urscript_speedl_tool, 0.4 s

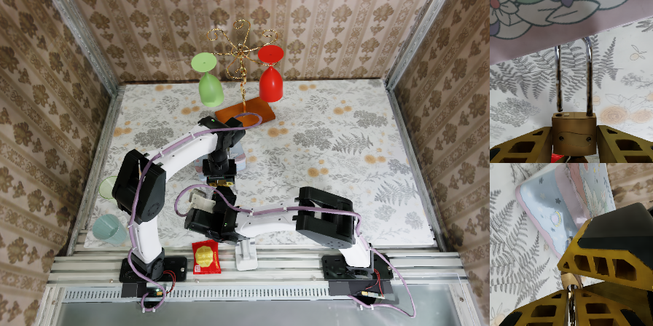R -93 852 389, -8 44 90, 26 -86 44, 2. L -95 857 414, 0 99 -14, 100 0 5, 28. Camera 938, -2 87 49, 100 3 0

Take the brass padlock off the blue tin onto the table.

speedl(in_tool([0.000, 0.000, 0.000, 0.00, 0.02, -0.26]), a=5) # right
rq_move(255) # right
speedl(in_tool([0.000, 0.000, 0.000, 0.00, 0.00, 0.00]), a=5) # left
rq_move(255) # left
